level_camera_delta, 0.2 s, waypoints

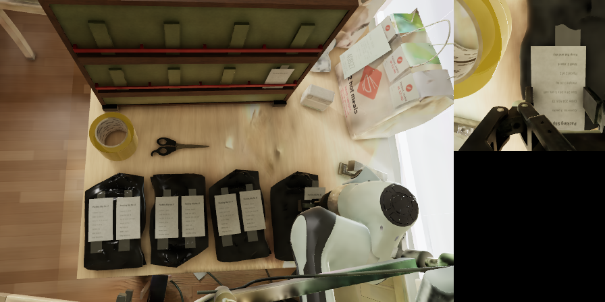R 342 821 84, 0 100 10, -100 0 -2, 56. Camera 899, 13 96 26, 99 -13 0

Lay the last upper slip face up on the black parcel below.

R502497506507500500532
